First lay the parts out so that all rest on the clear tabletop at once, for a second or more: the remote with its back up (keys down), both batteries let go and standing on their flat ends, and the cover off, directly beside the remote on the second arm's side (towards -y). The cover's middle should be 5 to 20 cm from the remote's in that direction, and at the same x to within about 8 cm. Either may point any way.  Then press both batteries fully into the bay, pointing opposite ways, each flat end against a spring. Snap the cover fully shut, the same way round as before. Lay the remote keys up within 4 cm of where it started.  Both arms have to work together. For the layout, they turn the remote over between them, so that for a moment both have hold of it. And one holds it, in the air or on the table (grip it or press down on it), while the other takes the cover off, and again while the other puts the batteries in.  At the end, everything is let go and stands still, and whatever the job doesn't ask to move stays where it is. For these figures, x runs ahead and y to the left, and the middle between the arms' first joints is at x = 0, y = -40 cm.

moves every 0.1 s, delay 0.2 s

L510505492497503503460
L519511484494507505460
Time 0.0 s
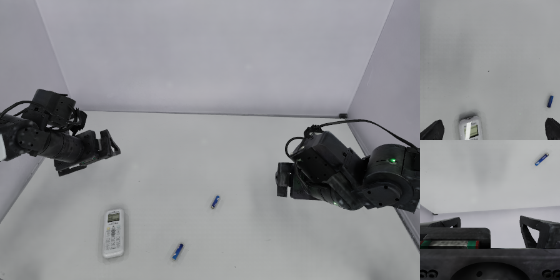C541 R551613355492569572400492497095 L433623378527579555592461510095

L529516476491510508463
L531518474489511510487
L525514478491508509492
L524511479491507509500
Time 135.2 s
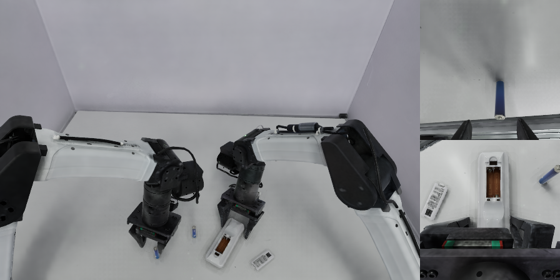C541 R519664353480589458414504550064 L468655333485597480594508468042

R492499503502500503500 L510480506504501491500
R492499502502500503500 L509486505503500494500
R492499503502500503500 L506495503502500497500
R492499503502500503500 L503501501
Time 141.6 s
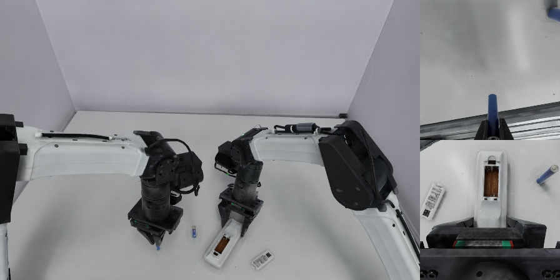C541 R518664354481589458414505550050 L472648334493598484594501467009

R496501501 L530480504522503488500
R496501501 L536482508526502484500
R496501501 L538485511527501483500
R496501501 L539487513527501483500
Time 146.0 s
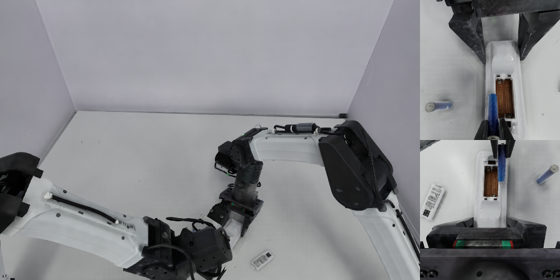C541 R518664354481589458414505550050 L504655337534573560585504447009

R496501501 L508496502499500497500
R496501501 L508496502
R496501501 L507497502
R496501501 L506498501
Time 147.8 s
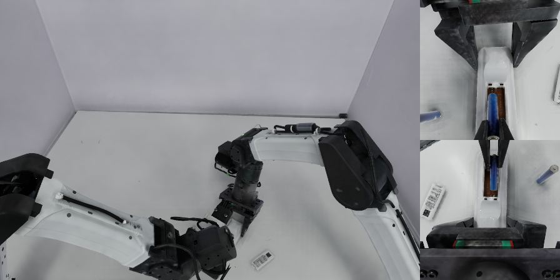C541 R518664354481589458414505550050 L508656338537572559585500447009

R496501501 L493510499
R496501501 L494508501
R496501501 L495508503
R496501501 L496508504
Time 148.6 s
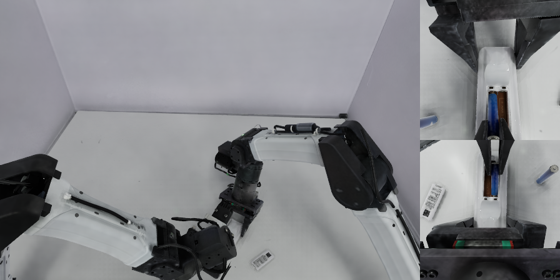C541 R518664354481589458414505550050 L508658340537572559585500448009

R497501501 L499503501
R496501501 L499503501
R496501501 L498503502
R497501501 L499503501
R496501501 L498503501
R497501501 L498503501
R497501501 L498503501
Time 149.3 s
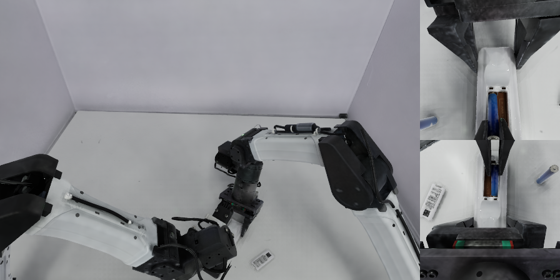C541 R518664354481589458414505550050 L508658340537572559585500447009

R497501501 L498503501
R496501501 L498503501
R496501501 L498503501
R496501501 L498503500
R497501501 L498503500
R496501501 L498502500
R497501501 L498503500
R497501501 L498503500
R496501501 L498502500500500501509
R496501501 L498502500500500501509
R497501501 L498502500500500501507
R497501501 L501496498
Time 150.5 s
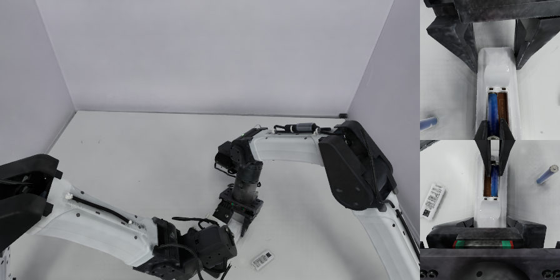C541 R518664354481589458414505550050 L508659340536572559585501448013

R497501501 L501494497
R497501501 L501494497
R497501501 L501486497
R497501501 L500478498
R497501501 L500479498
R498501501 L501479499
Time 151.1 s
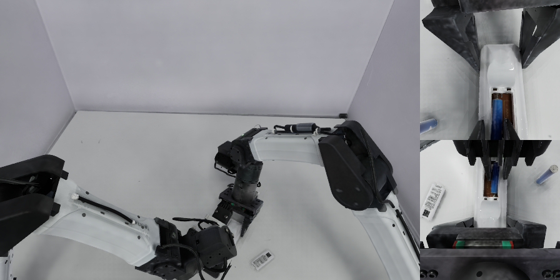C541 R518664354481589458414505550050 L508660341535573559585501448017

R498501501 L502481496496501501500
R498501501 L502483494492500503500
R498501501 L501483492490500504500
R498501501 L500484490488500504500
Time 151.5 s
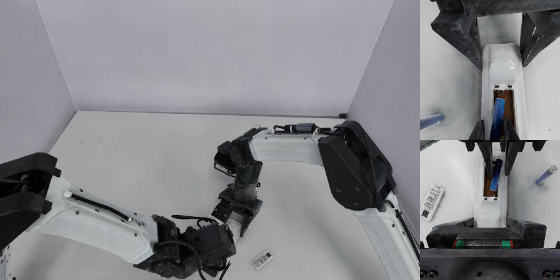C541 R518664354480589458414505551050 L507658340533575558585503447017

R498501501 L497488489486499505500
R498501501 L495489489486498505500
R498501501 L497489492489498503500
R498501501 L497492494492498501500
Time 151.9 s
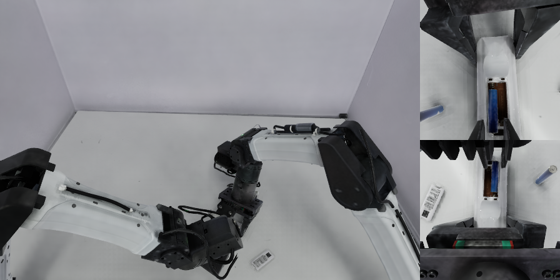C541 R518664354480589458414505551050 L507656338529582550584504445017

R498501501 L498495496495498500500
R498501501 L500494498497497499500
R498501501 L503492499498497497500
R498501501 L504491500498497497500
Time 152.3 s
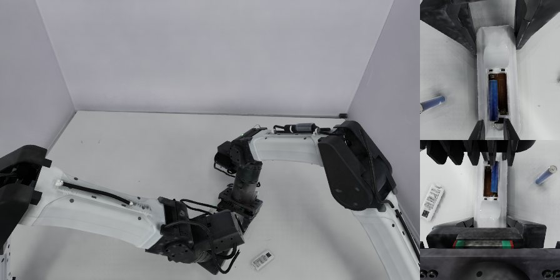C541 R518664354480589458414505551050 L505656336525586544583504445017

R498501501 L505492500499498497500
R498501501 L504493500499499497500
R498501501 L502496500
R498501501 L500497500
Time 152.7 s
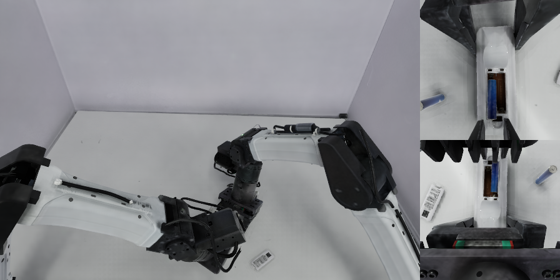C541 R518664354480589458414505551050 L506655336525586544584502447017

R498501501 L500497501
R498501501 L500497501
R498501501 L500497500
R498501501
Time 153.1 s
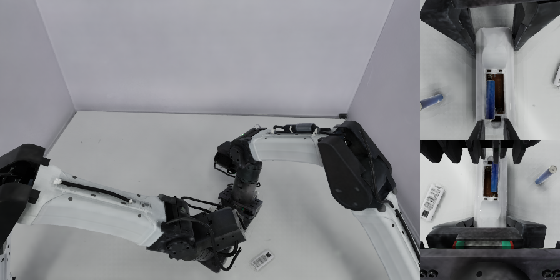C541 R518664354480589458414505551050 L506655336526586543585501447017

R498501501
R498501501 L499502500
R498501501 L499502500
R498501501 L499502500
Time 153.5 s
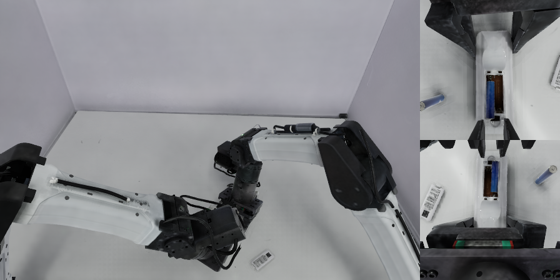C541 R518664354480589458414505551050 L506654336527586543585500447017

R498501501 L499502500
R498501501 L498505498500500501483
R498501501 L497507497500500501483
R498501501 L496509496500501501492
R498501501 L497508496
R498501501 L500507497
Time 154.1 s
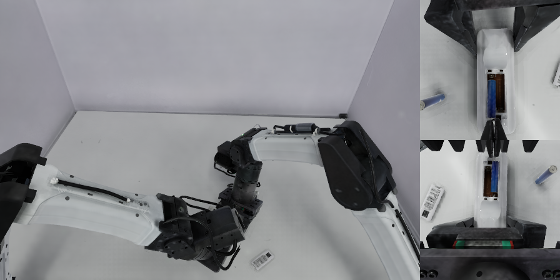C541 R518664354480589458414505551050 L506655336526586543585501447000

R498501501 L502507498
R498501501 L503505498
R498501501 L501505498
R498501501 L501504498
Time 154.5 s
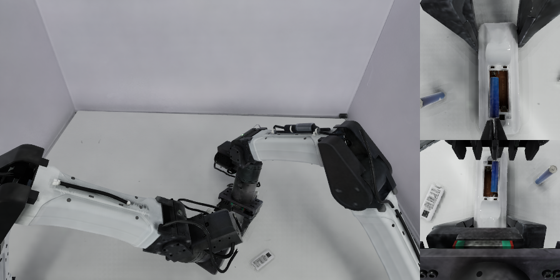C541 R518664354480589458414505551050 L505656336526586543585501447000

R498501501 L501504498
R498501501 L501504498
R498501501 L501504497
R498501501 L500504498
R498501501 L499504499
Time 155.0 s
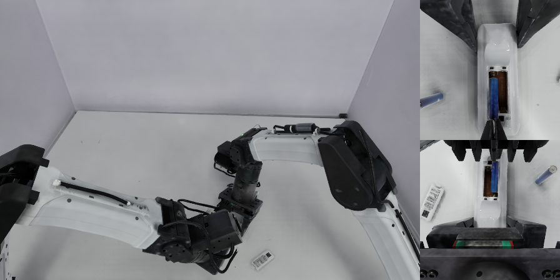C541 R518664354480589458414505551050 L505656336527586543585500447000

R498501501 L499504499
R498501501 L500503499
R498501501 L500503499
R498501501 L500503499
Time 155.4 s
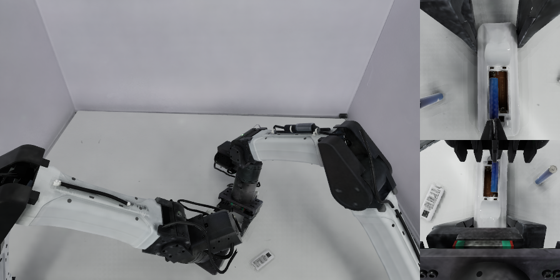C541 R518664354480589458414505551050 L505657335527586543585500447000

R498501501 L500503499
R498501501 L500503499
R498501501 L500503500
R498501501 L500503500
R498501501 L499502501
R498501501 L500501500
R498501501
R498501501
R498501501 L500502502
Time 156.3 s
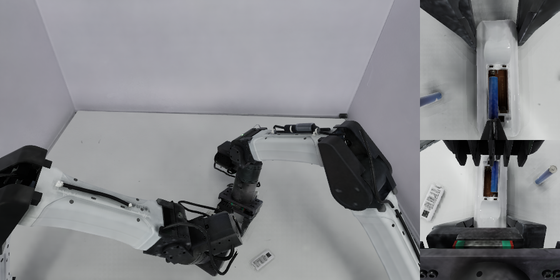C541 R518664354480589458414505551050 L505657335526586543585501447000

R498501501 L500505504501499500500
R498501501 L500506504
R498501501 L500507504
R498501501 L500505507
R498501501 L501503509
R498501501 L501502510
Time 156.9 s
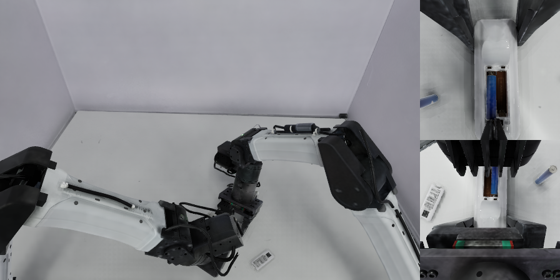C541 R518664354480589458414505551050 L506659335526586543585501447000

R498501501 L503502509
R498501501 L503503510
R498501501 L504502511
R498501501 L504502512
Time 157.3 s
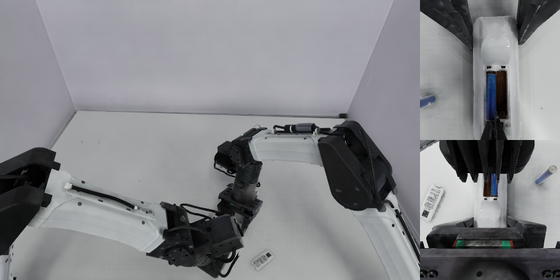C541 R518664354480589458414505551050 L506660335526587543585501447000

R498501501 L505503513
R498501501 L505504513
R498501501 L505504513
R498501501 L504504512
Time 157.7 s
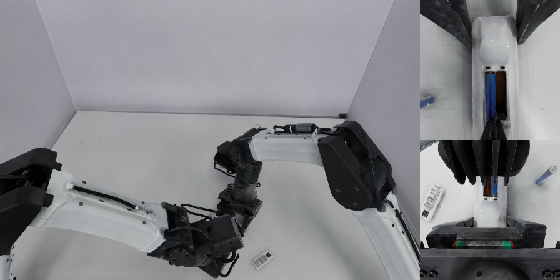C541 R518664354480589458414505551050 L506660336526587543584501446000

R498501501 L504504512
R498501501 L504504512
R498501501 L504504512
R498501501 L504504512
R498501501 L504504512
R498501501 L504504512
R498501501 L504504512
R498501501 L504504512
R498501501 L504504512
L504504512
R498501501 L504504512
R498501501 L504504512
L504504512
R498501501 L504504512
R498501501 L504499508
L503494504
L502488501
R498501501 L502483499
R498501501 L502484500
L502484502
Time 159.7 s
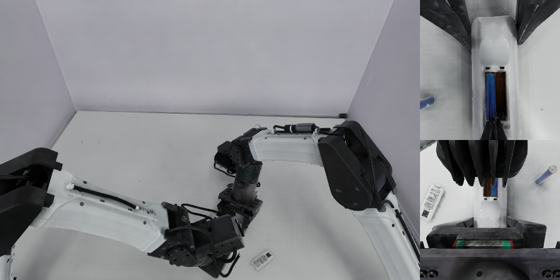C541 R518664354480589458414505551050 L506660335525587543584502446000

L502485503501499497500
R498501501 L502485503501499497500
R498501501 L502485503501499497500
R498501501 L502485503501499497500
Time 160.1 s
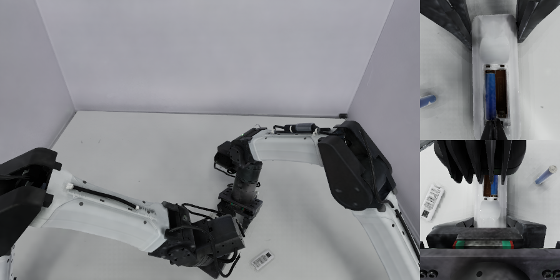C541 R518664354480589458414505551050 L506660335525587543584503446000

R498501501 L504480502501499497540
R498501501 L506476501501499497540
L506479501501499498531
L503487501
L499495500
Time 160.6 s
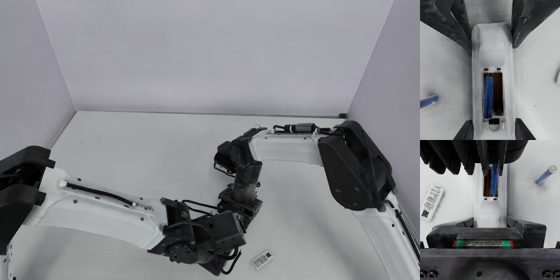C541 R518664354480589458414505551050 L507656335526586543584501446039

L497498500
L499497500
L500497500
L500497500
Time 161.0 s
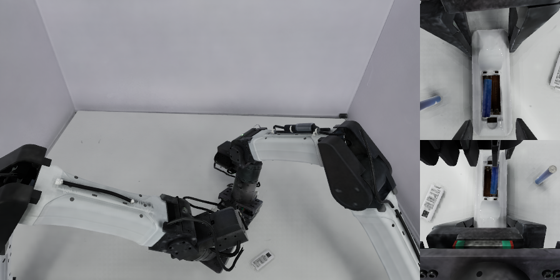C541 R518664354480589458414505551050 L507655336526586543584501446040

L501497500
L501497500
L501497500
L501497500
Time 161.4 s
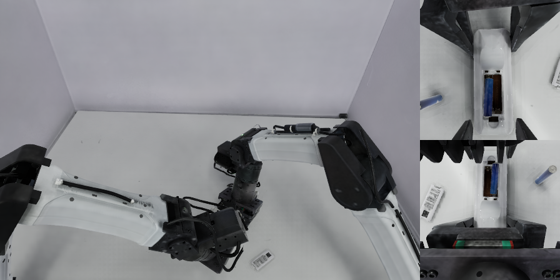C541 R518664354480589458414505551050 L507654336525586543585502447040

hold
hold
hold
hold
hold
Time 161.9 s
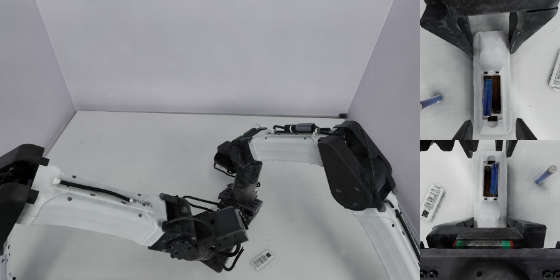C541 R518664354480589458414505551050 L507654336526586544585501447040

L498504502500499500460
L496506503500499500460
L494507504500499500477
L493509505
L493512504
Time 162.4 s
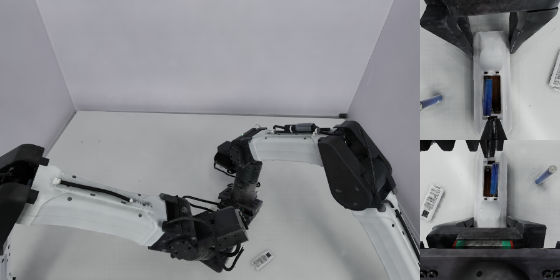C541 R518664354480589458414505551050 L507654336526586544585501447000

L494515503
L495513503
L496512503
L496510504
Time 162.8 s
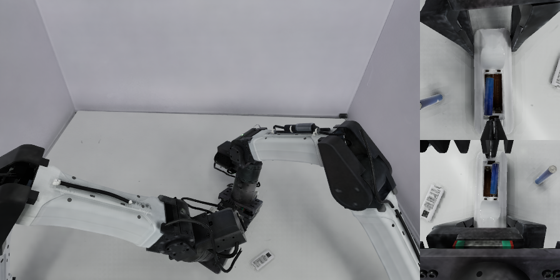C541 R518664354480589458414505551050 L506655335526586544585501447000

L495510503
L495510503
L494510503
L495509503
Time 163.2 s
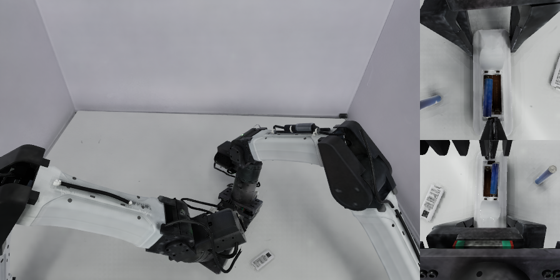C541 R518664354480589458414505551050 L507655335527586544585500447000

L497506503
L499504502
L500503500
L500503499
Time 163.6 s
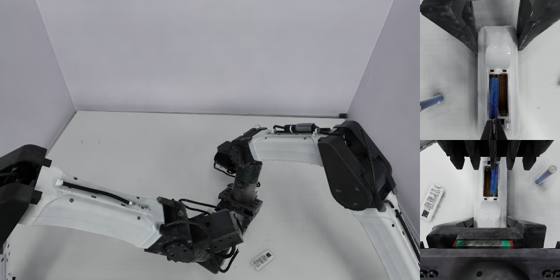C541 R518664354480589458414505551050 L505656336526586544585501448000

L499504499
L499504499
L499503499
L499503499
L499503499
L499503499
L499503499
L499503499
L499506499
L499509499
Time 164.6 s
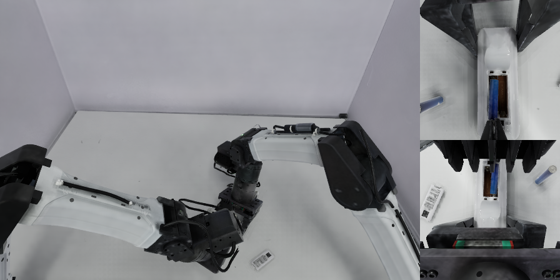C541 R518664354480589458414505551050 L506656337527586544585501447000

L500509499
L502507500
L504503501
L504502502
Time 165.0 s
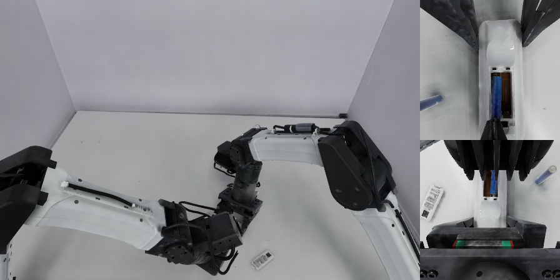C541 R518664354480589458414505551050 L505659336525586544585502447000

L505503503
L505503504
L505505505
L505505506
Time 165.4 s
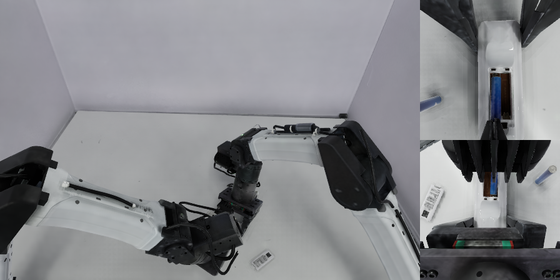C541 R518664354480589458414505551050 L505659336525586544585502447000

L505506506
L505507506
L504507505
L503506503
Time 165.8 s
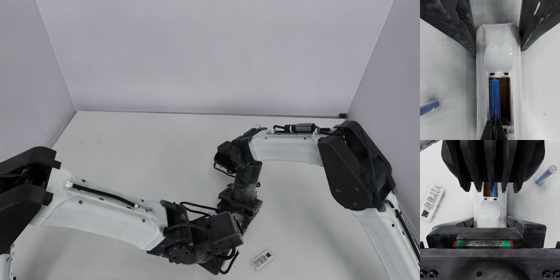C541 R518664354480589458414505551050 L506660337526586545585501447000

L503505502
L503505502
L503505502
L503505502
L502505502
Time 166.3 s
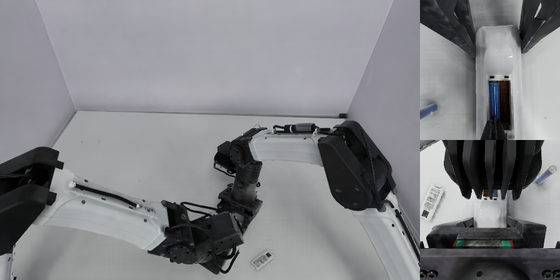C541 R518664354480589458414505551050 L506660338526585545585501447000

L502505502
L502505502
L503505502
L502505502
L503505502
L502505502
L502505502
L502505502
L503505502
L502505502
L503500500
L503494499
L502489499
L502483498
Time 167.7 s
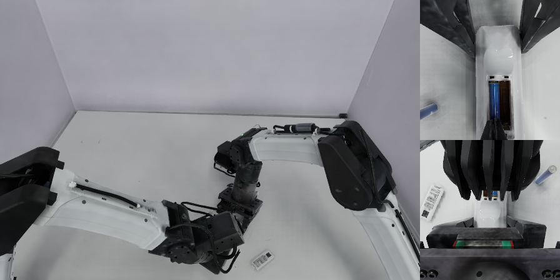C541 R518664354480589458414505551050 L506660338526586545585502447000

L502484499
L503485499
L505481494499500497540
L506475489499500497540
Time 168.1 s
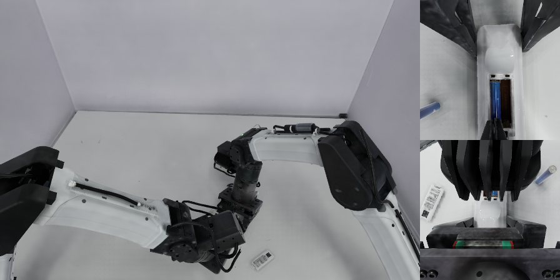C541 R518664354480589458414505551050 L506660338524586544585503447000

L505476490500500497531
L505477492500499497500
L506478494500499496500
L506478496500499495500
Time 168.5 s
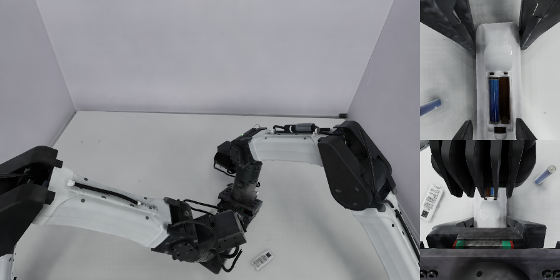C541 R517664354480589458414505551050 L506659337523587543584504446040

L507478497500498495500
L506479497500498495500
L506480497500499495500
L505483497501499495500
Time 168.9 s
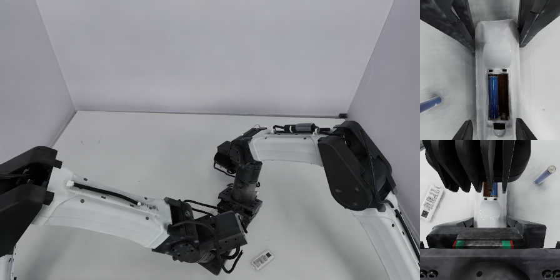C541 R517664354480589458414505551050 L506658336522587543584505446040

L503490498501500497500
L501497500
L500503501
L499504502
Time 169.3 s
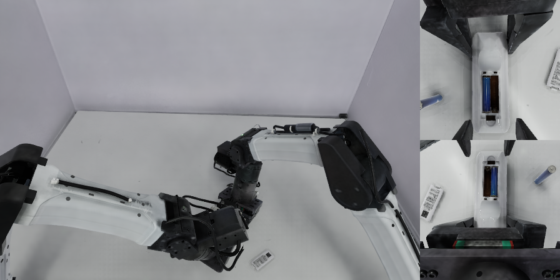C541 R517664354480589458414505551050 L507653335527586544585500447040

L499503502
L499504502
L499504501
L499504501
L499503501
L499503501
L499503501
L498496502502506496500
L498489503504511492500
L497481502505517488500
L501468501506521483500
L506460502506523479500
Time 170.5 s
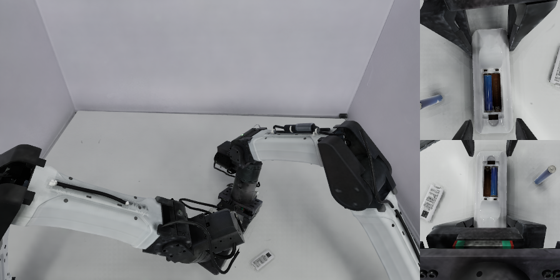C541 R517664354480589458414505551050 L505654335529585544582501443040

L507462501507525479500
L504468501507526480500
L501473501507527481500
L497477502507528480500
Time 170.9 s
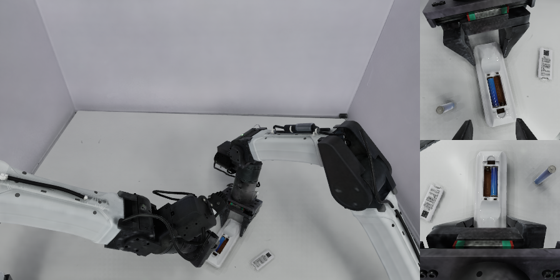C541 R517664354480589458414505551050 L503646337548577542571494430040

L497477502507528479500
L497477501508529478500
L497476499509530478500
L497475498509531477500
